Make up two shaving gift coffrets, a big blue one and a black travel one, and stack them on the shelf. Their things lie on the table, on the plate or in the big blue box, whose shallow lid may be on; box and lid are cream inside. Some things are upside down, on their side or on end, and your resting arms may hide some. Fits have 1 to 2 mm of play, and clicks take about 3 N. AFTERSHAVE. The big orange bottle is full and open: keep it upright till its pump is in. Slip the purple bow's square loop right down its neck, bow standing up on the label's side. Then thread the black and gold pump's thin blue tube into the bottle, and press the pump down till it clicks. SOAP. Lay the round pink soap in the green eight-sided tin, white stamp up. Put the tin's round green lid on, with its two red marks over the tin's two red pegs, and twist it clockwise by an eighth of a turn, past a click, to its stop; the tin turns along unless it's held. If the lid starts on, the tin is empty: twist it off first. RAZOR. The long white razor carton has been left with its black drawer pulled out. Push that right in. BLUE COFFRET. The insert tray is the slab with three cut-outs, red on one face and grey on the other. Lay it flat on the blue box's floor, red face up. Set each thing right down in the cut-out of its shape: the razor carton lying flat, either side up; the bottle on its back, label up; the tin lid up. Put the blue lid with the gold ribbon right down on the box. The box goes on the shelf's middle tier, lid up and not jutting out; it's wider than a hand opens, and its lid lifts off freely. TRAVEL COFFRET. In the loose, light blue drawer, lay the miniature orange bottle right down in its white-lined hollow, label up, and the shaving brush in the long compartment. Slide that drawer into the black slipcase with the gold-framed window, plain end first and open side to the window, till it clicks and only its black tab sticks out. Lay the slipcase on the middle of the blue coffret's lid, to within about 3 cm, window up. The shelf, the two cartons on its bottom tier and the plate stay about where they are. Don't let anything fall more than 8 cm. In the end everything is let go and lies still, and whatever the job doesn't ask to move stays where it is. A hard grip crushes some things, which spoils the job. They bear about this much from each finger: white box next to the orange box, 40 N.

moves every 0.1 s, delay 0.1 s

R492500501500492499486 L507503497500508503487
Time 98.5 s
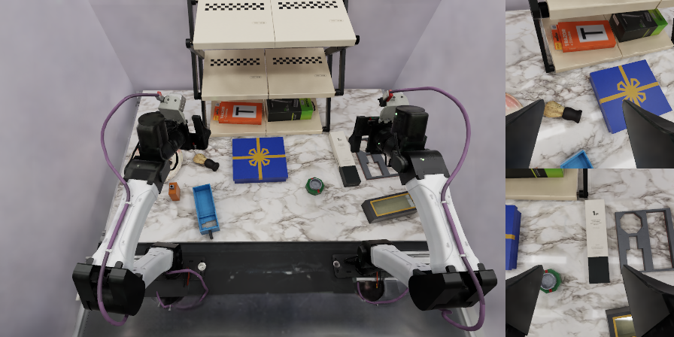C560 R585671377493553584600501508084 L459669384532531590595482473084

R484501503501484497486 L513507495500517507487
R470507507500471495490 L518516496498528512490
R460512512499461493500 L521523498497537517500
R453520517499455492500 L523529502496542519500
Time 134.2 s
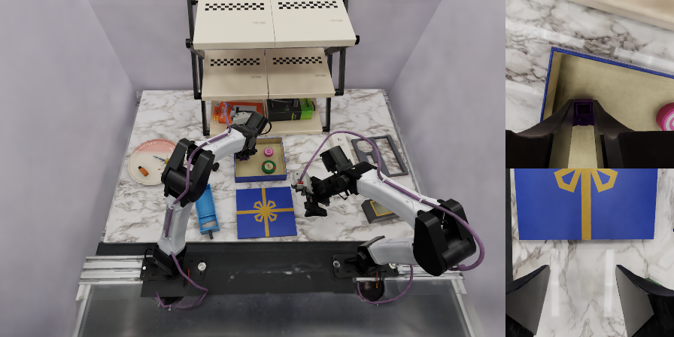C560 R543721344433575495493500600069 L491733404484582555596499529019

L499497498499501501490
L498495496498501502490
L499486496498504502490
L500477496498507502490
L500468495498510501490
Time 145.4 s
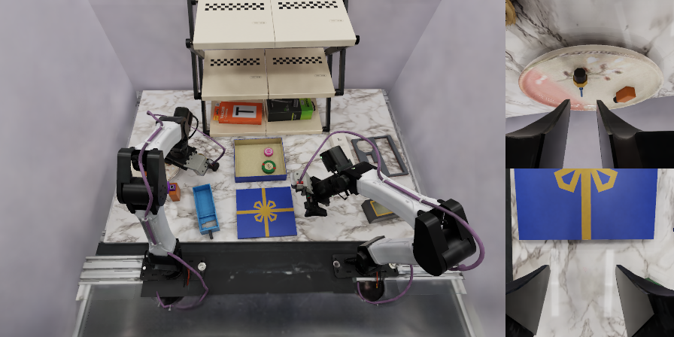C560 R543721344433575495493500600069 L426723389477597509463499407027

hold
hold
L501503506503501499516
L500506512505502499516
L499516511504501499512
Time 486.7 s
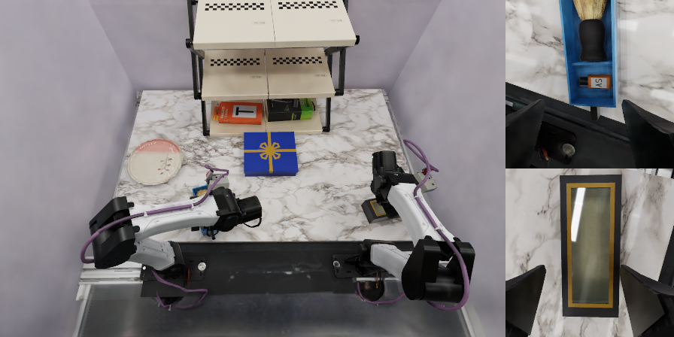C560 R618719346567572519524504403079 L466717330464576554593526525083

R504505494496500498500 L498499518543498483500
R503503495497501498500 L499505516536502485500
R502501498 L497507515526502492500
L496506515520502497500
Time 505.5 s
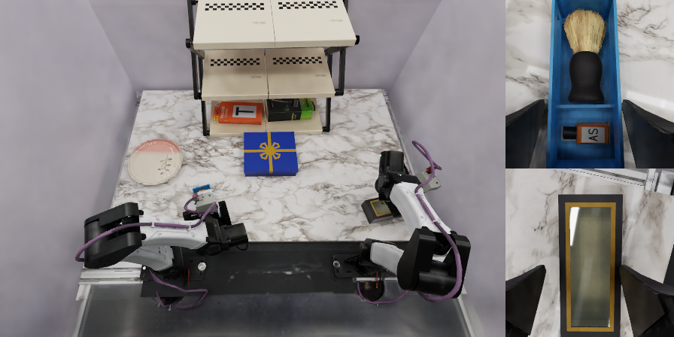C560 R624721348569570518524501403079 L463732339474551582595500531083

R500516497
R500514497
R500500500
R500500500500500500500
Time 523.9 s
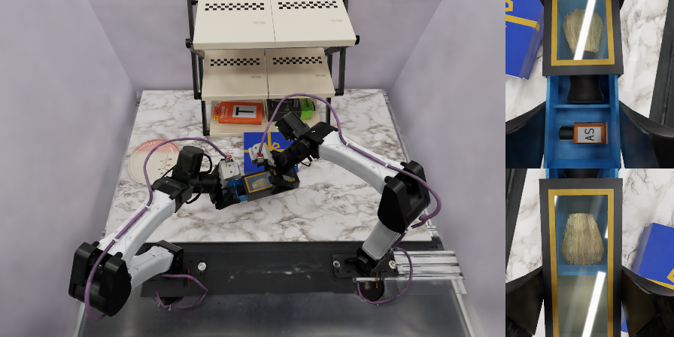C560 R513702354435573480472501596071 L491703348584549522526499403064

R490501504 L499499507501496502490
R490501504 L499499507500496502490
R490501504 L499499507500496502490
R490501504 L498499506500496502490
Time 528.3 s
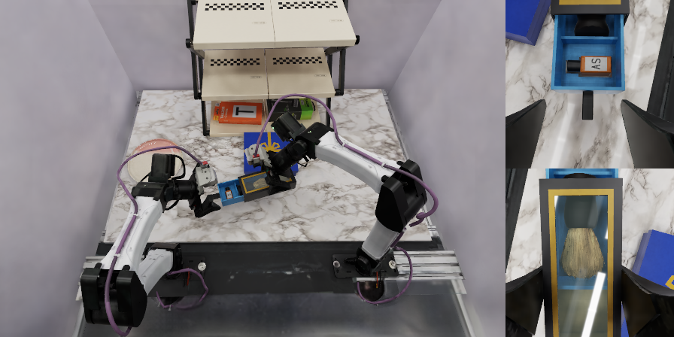C560 R511702354435573480471500596071 L475705345583550526529501404080

hold
hold
hold
hold
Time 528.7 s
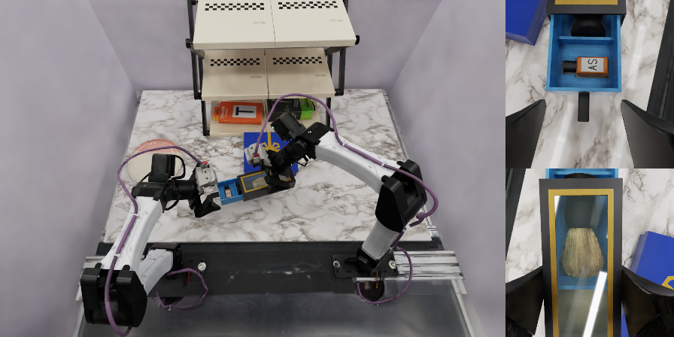C560 R510702355434572481471499596071 L475705345583550526529501404080

hold
L501499498499501500500
L501499496498502501500
L501497498
L501494501
L501492504
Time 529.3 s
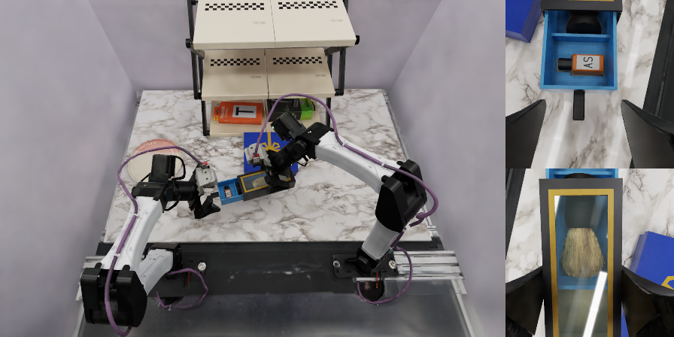C560 R510702355434572481471499596071 L474706344583551524529498404080

L501492505503501501500
L501493504503501501500
L501495504503501501500
L501495504503501501500
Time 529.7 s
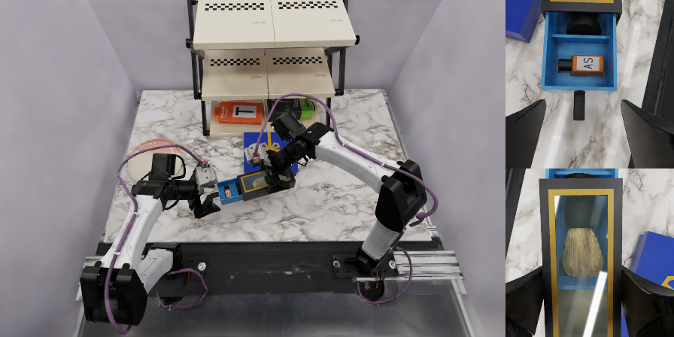C560 R510702355434572481471499596071 L475705344583551524529497404080

L501494504503501501500
L500495504
L500496504
L499499502
hold
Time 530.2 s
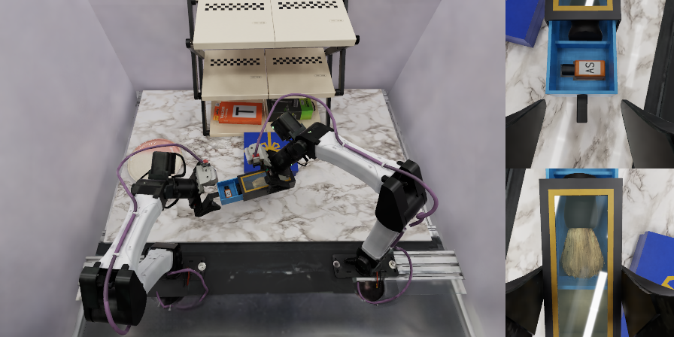C560 R510702355434572481471499596071 L475703345583550524528500404080

L499502501
hold
hold
hold
hold
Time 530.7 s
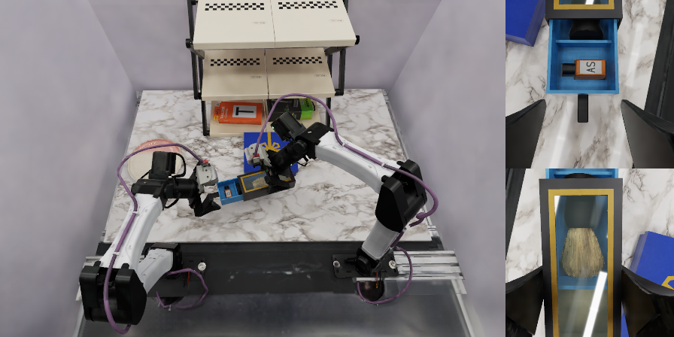C560 R510702355434572481471499596071 L475704345583551524528500404080

hold
L500500500500500500460
L500500500500500500460
L500500500500500500460
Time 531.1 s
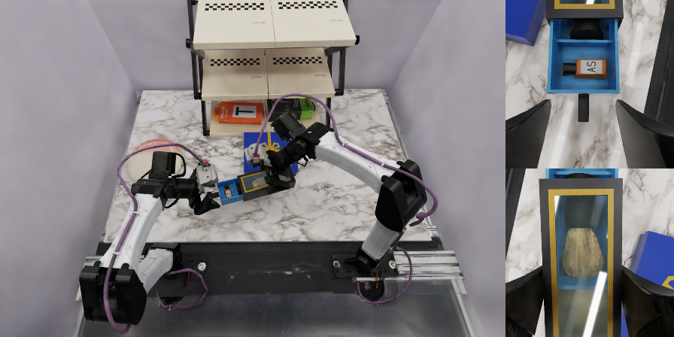C560 R510702355434572481471499596071 L475704345583551524528500404056

L500500500500500500460
L500500500500500500463
L500500500500500500481
L500500500500500500491
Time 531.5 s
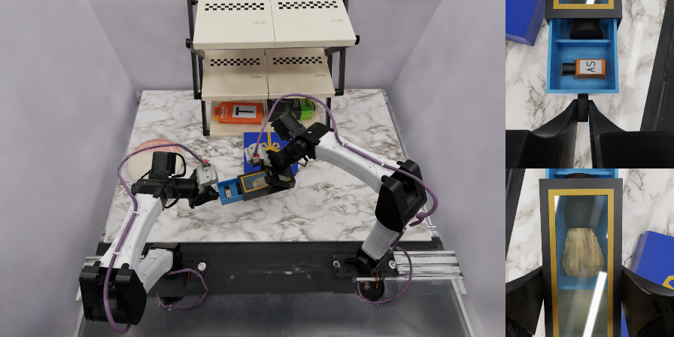C560 R510702355434573481471499596071 L475704345583551524528500404010

L500500500500500500491
L500500500500500500491
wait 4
R498500499 L502499502
R496500499 L504499504500498500491
R494500499500501500490 L506499507
R494499500 L505498507
R491498500 L506498507
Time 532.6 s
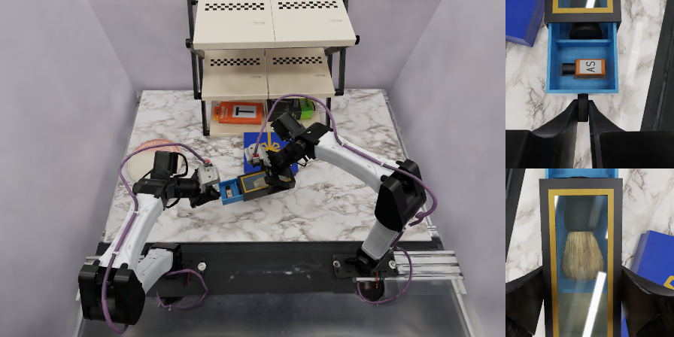C560 R510702355434573480472500596071 L476704345582552524528500404010

R489498499 L507498507
R488498499 L507498508501497499491
R485497499 L509498508501497499491
R484497499 L509498509502498498491
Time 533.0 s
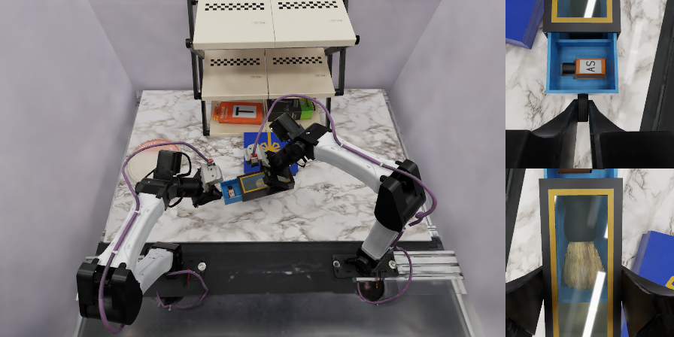C560 R509703354435573481473501596072 L478704345582553523528499404010

R485497499 L509498509502498498491
R484496499 L510497510502498498491
R483495499 L511497510503498497491
R484494499 L511496510503498497491
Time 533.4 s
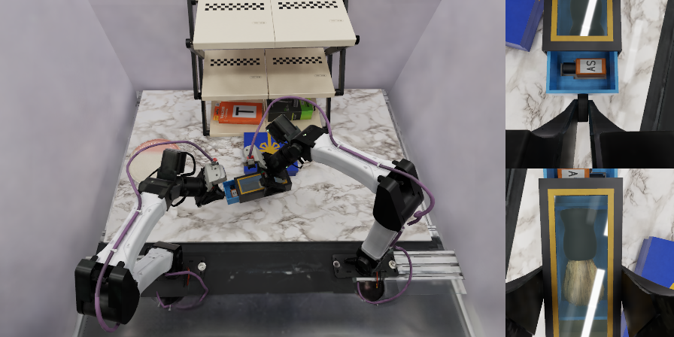C560 R507704353435573480473501596071 L480704346581554523528498404010

R483494500 L511496510503497497491
R484494500 L511496511503498497491
R485493501 L510496511503498497491
R483493500 L511496510503498496491
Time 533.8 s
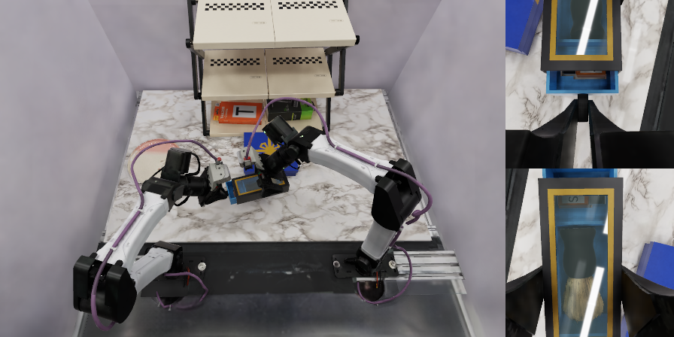C560 R505704353435573480473502596072 L482705346581555522528498404010

R480492499502499503490 L512495508503499496491
R482491499502499503490 L510495508504499496491
R487492502502500503490 L507495509504499496491
R490492503502500502490 L505496508504499496491
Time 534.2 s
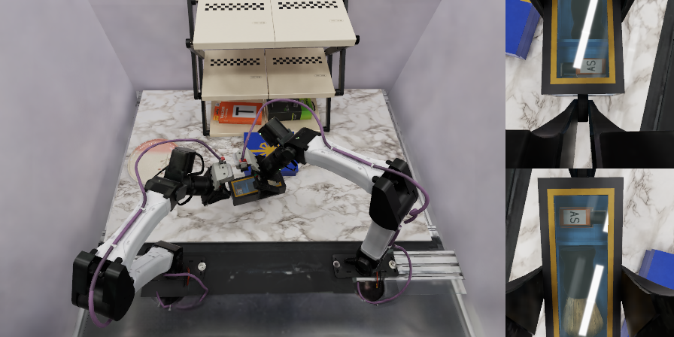C560 R503704351435573479472502596071 L484705346581555522528497404010

R490492503502500502490 L505496508504499496491
R491492503502500502490 L505496508504499496491
R491492503502500502490 L505496508504499496491
R491492502502500503490 L505495507504499496491
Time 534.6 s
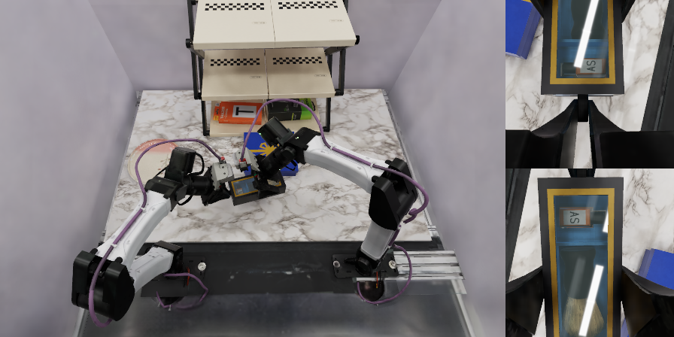C560 R503704352436574480472502596071 L484705347581555522528498404010

R491491502502500503490 L504495507504499496491
R490491501502500503490 L504495506504499497491
R490491500501499504490 L504494506503500497491
R490492500501499504490 L503494505503500497491
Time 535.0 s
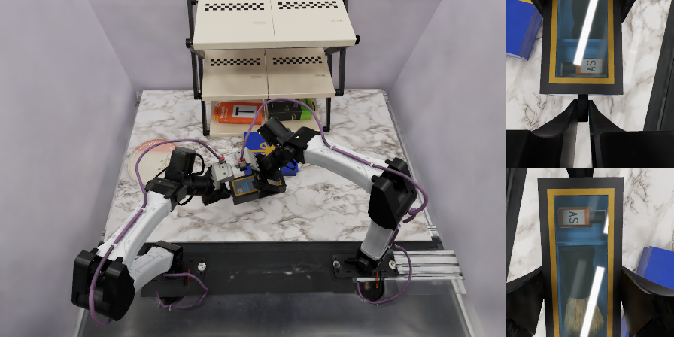C560 R503704352436575481473501596071 L484705347581554523528498404010

R490492499501499504490 L503494504502500497491
R490492499501499504490 L503494504502500498491
R490492499501499504490 L503494504502500498531
R490492499501499504490 L503494504502500498531
R490492500501499504490 L500498499501501499528
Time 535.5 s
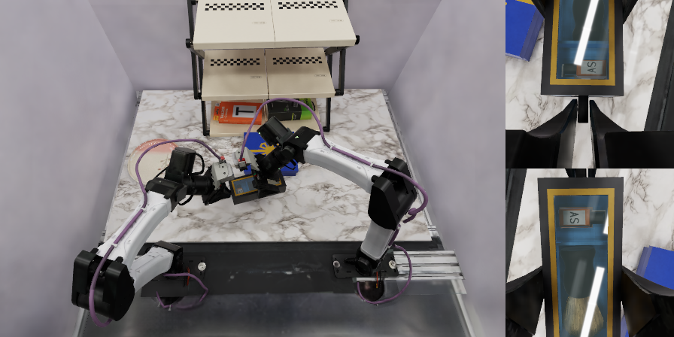C560 R503704352437575481473502596071 L484705348581553524529499404025

R492492504502500505490 L497502491498504500500
R496494504502499504490 L489502483497506500500
R500496503501497503490 L480501475496508501500
R508498517501498502490 L473491476492501498500
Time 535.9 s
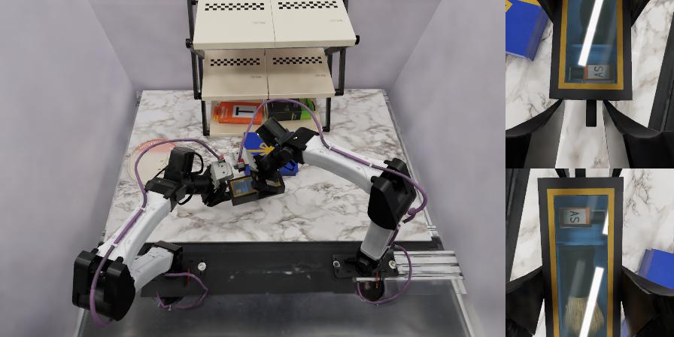C560 R501704352436574481473501596071 L483705348581553524529499404040

R521504531499500498490 L468479482490494497500
R530509557499507497490 L475452504492482491500
R539513578498514496490 L482431521495474486500
R542516584498517496490 L489425541498468480500
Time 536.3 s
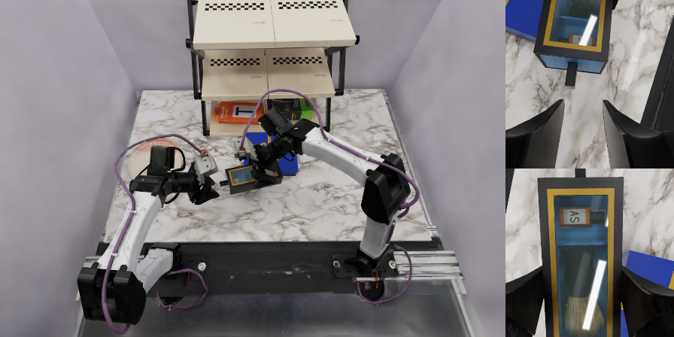C560 R501702363432571484476498597071 L474696350580550533540495409040

R540517581498517497490 L490426557501464477500
R536519564497512497490 L491452565500464477500
R533521551496507496490 L489473570500464478500
R528520540496504497490 L488501568500465479500
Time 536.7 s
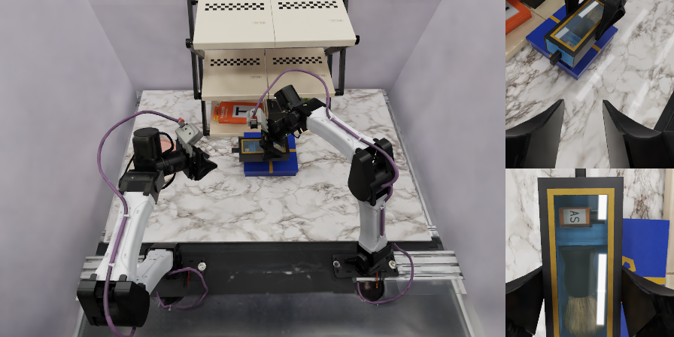C560 R509706392429571498495497600071 L472676364575531558564487424040

R523519535498501497490 L486525564499466479500
R520519521497500497490 L488548552498469481500
R518519510497499497490 L489553543499472483500
R517518497496499497490 L491552530501476487500
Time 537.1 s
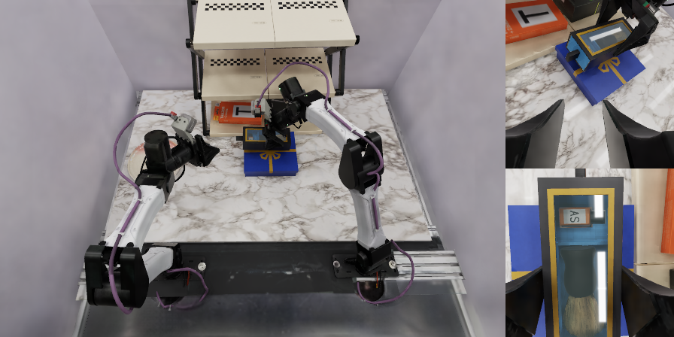C560 R512711405429570502498496600071 L471688380562523575578469446040

R517516492495499497490 L491552522500479491500
R517514492496499497490 L492544513499484495500
R517515491495500496490 L492538508499487497500
R517514491495500496490 L492524505500490499500
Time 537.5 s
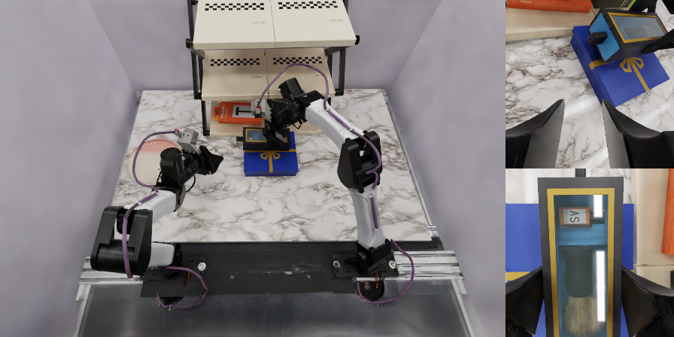C560 R512712405429570501498496600071 L471708384552524582581457460040

R517512492496500496490 L492517502500492501500
R517512492496500496490 L493509502500494502500
R517512492496500496490 L493505502500495503500
R516510493496500497490 L493508501499496503500
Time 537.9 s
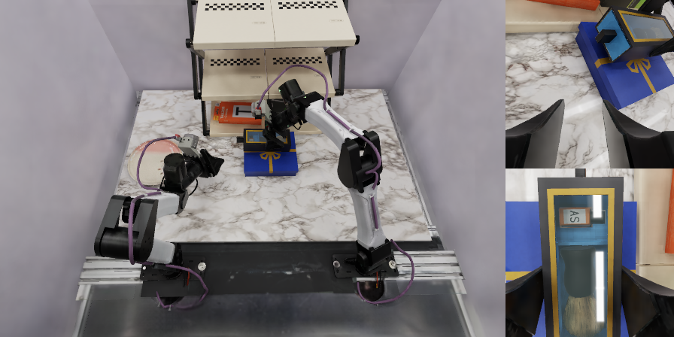C560 R513714405429571500497497600071 L471711385550522584581455463040

R512503495498500498490 L493509500498496503500
R507498496 L493510500498496503500
R503496496 L493510500498496503500
R500494497 L493510499498497503500
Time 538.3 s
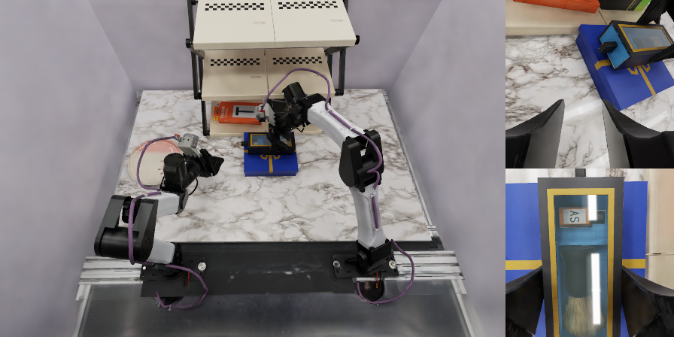C560 R516717404431572498498500600071 L470711385549522584582456463040

R499493498 L495509499498498503500
R499493499 L497506499499499502500
R499493500 L498504499
R499493500 L499504499
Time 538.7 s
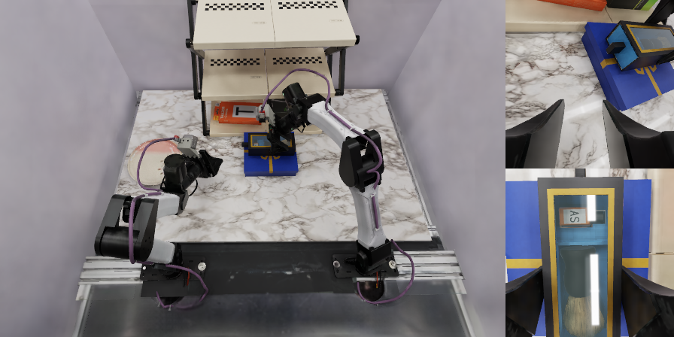C560 R517717403431573497498501600071 L469713385547523585583456466040

R499494500 L499502499
R499496500
hold
hold
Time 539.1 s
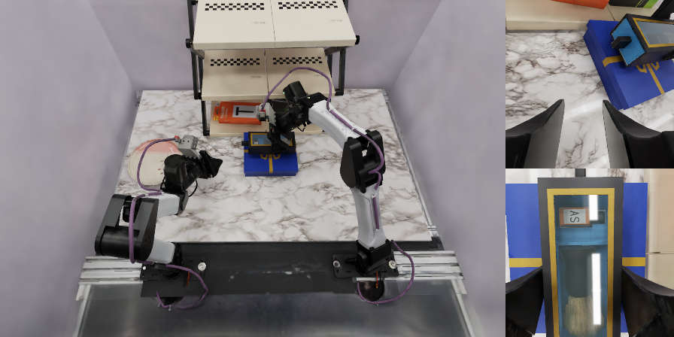C560 R517715403431572499498500600071 L469713385547524585584457466040

R500502501
R500502501
R500502501
R499502501
R499502501
R500502501
R500502501
R500502501
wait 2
R498504501
R497506501
R497509500
R497512499500500499490
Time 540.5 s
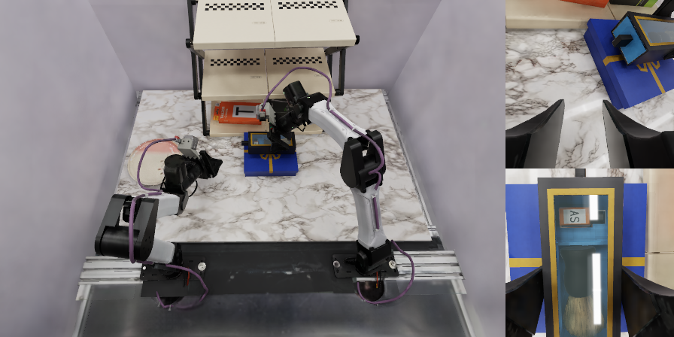C560 R517715403431572499498499600071 L469714385547524585584457466040

R498512498
R498509498
R498506500
R498505500
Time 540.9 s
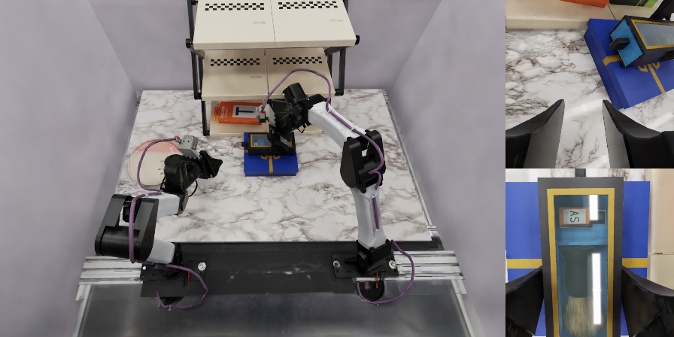C560 R517717403431572499497500600071 L469714385547524585584457466040

R498505499
R498505499
R499505499
R500504500
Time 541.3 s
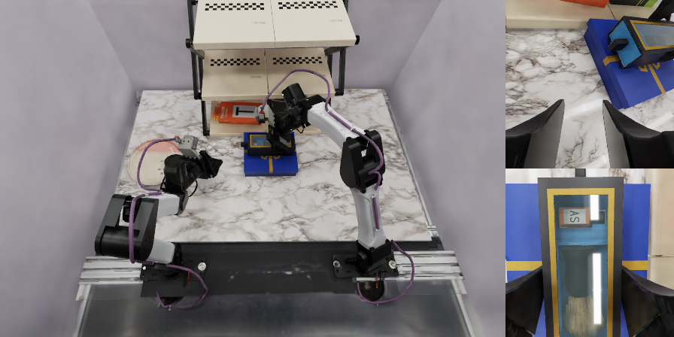C560 R516717403431572499497499600071 L469714385547524585584457466040

R502504501
R502503501
R501503501
R501502501
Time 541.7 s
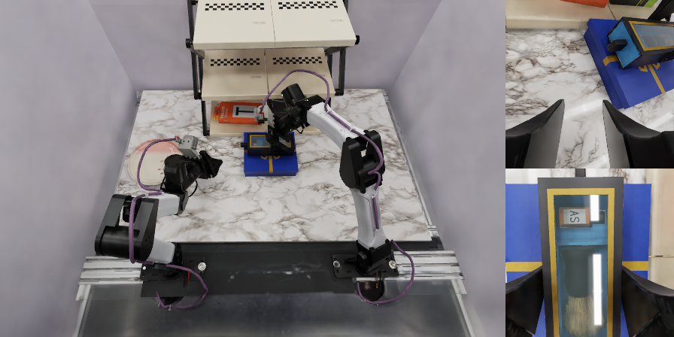C560 R516717403431573499497499600071 L469714385547524585584457466040

R501502500
R501502500
R501502500
R501502500
R501502500
R500502500
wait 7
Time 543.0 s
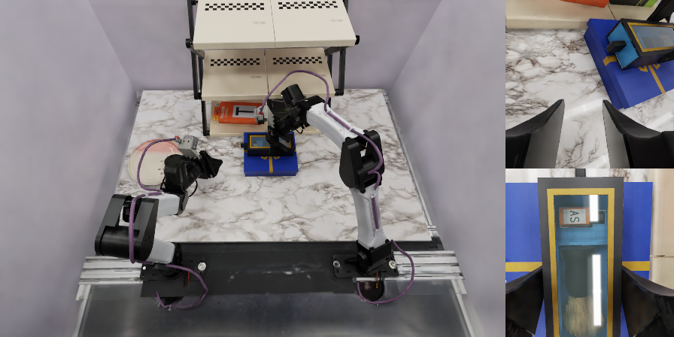C560 R516718403431573499497499600071 L469714385547524585584457466040

hold
R500499500500500500514 L501498504501496500540
R500499500500500500512 L501496509501492499540
R501499500500500500511 L518497510502491499532
L535498511502492499505
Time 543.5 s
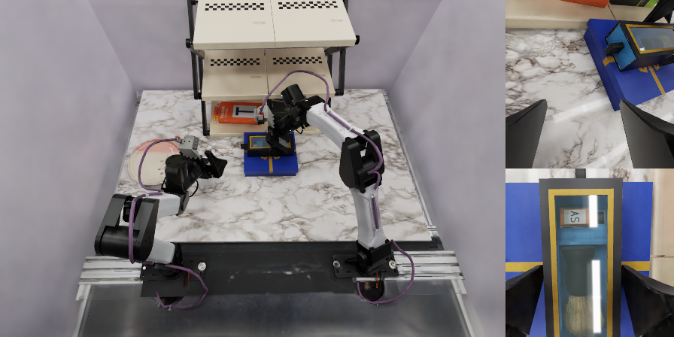C560 R516718403431573499497499600082 L470714385545525586584457468080

R504497498 L551502509502496499500
R507495498499500499500 L555505510501497499500
R509489497 L545505511502496499500
R511484496 L537503511502496499500
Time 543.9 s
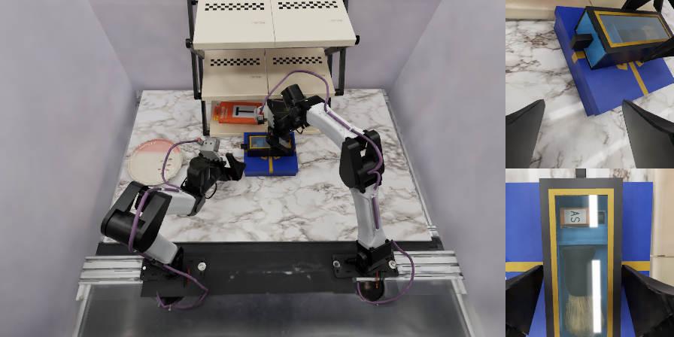C560 R516718403432573498497500600082 L488717384548527583583457465083

R512476499499500500500 L523500511503495498500
R511468502501501502500 L515498511503496498500
R508459505502504504500 L508496510503496498500
R505456506502507507500 L505496510502496498500
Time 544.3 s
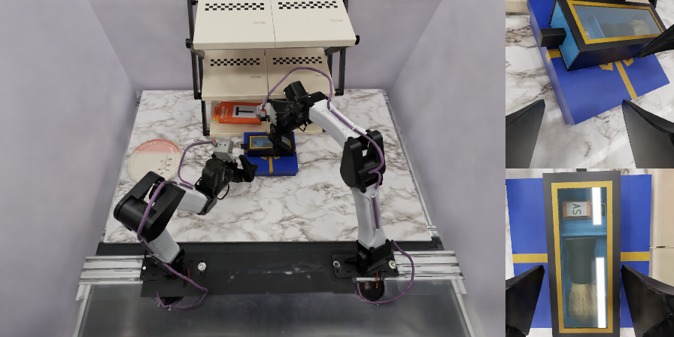C560 R519715403432574498499502600082 L496719384549527583584458465083

R503449503502511510500 L504495509502497498500
R501440503503514512500 L503496508502497498500
R502431502505518515500 L502497507502497499500
R502430501505520517500 L502498507502497499500
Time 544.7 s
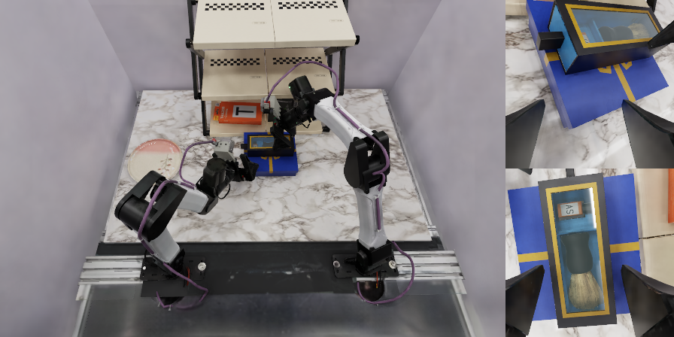C560 R520708404429571504510504599082 L497718384548526584584458465083

R506436498504523519500 L502498507502497499500
R508440499504526520500 L502498506
R513446495504529522500 L501497504
R516447494505532524500 L501497503
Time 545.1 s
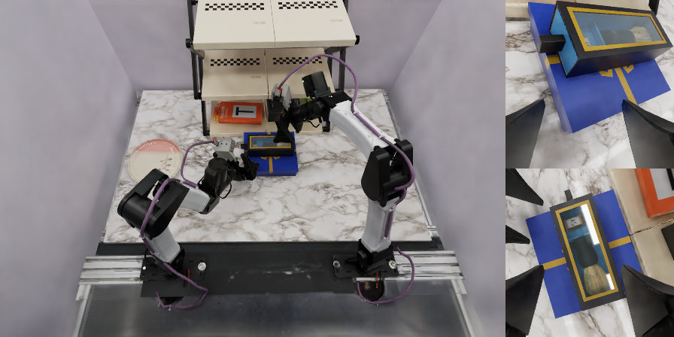C560 R522694402423561520531507595082 L497719386547525585584458466083

R520456494506534524500 L500498501
R522461497508535524500
R523473500509535525500
R523483500509535525500
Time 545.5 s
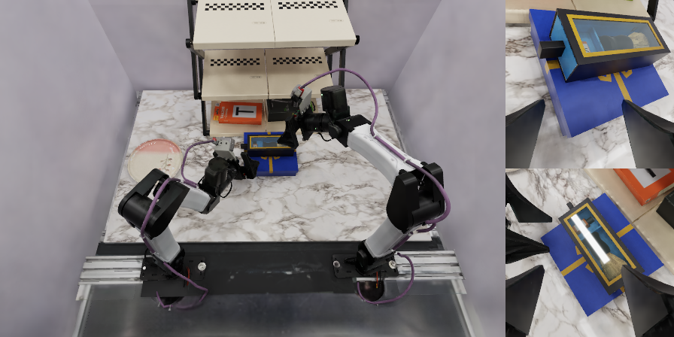C560 R528689394423547543555516582082 L497718386546524586584457467083

R523498500509535524500
R523506500509534524500
R519511502510531522500
R515512504511528521500
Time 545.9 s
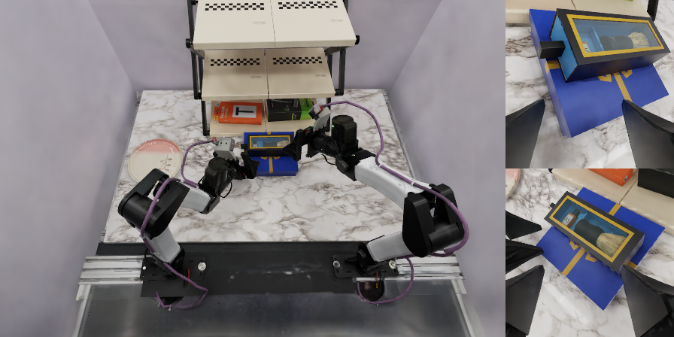C560 R536698389433537564574528561082 L497718386546524586584457467083

R509512505511523518500
R506514506510520515500
R505518507507517512500
R505520505505514509500
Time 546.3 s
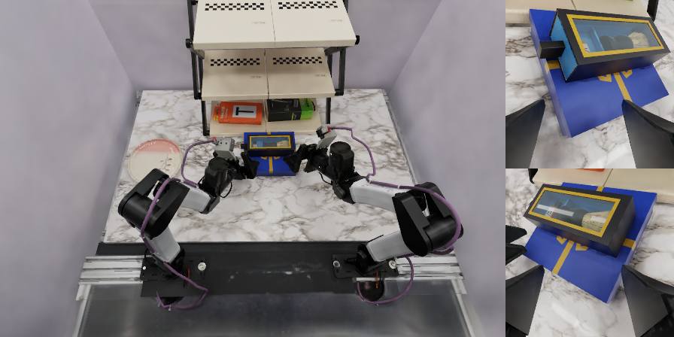C560 R538711386442529576580538546082 L497718386546524586584457467083

R504512505505511506500
R504505505505509505500
R503497506506506504500
R503496504505505503500
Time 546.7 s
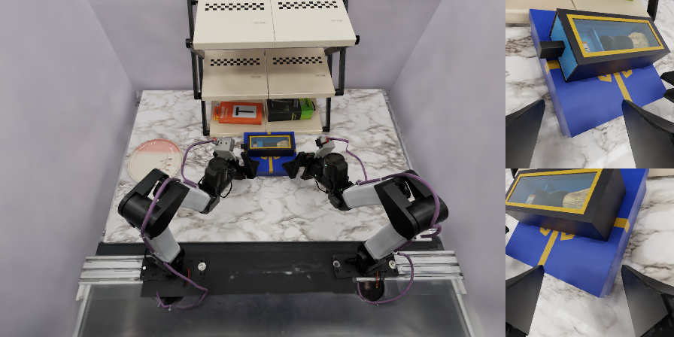C560 R538720386447529580582542539082 L497718386546524586584457467083

R503495503505504501500
R503495503504504501500
R503495502504503501500
R503496502504503501500
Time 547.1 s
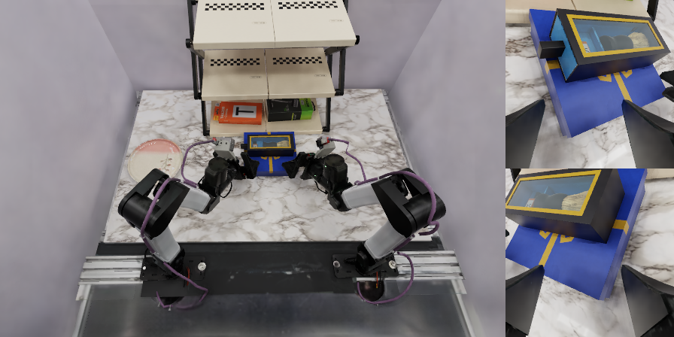C560 R538720386448528581582542538082 L497718386546524586584457467083

R503496502504503500500
R503496502503503500500
R503496501503503500500
R502496501
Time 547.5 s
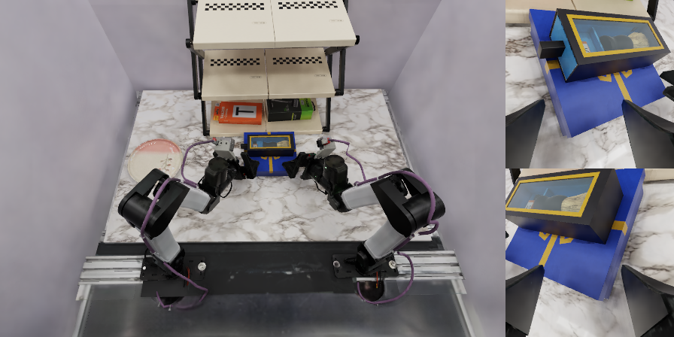C560 R539719386449526582583542538082 L497718386546524586584457467083

R501497501
R500498501
hold
hold
